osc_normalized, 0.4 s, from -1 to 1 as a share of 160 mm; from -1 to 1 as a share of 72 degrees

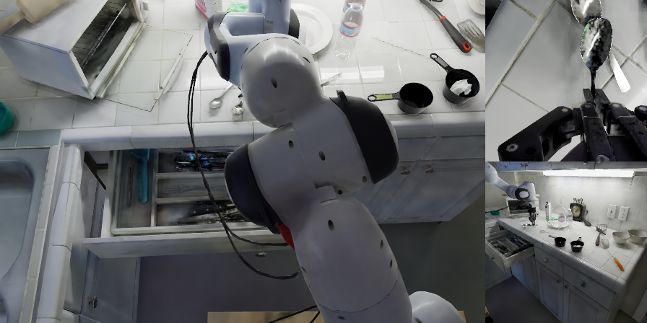R 682 158 253, 3 2 -100, 78 62 3, 6. Camera -16 209 1165, 46 0 -89, -1 -100 -1

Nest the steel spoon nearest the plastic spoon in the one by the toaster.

[-0.004, 0.288, -0.002, 0.001, 0.001, 0.161, 1.00]
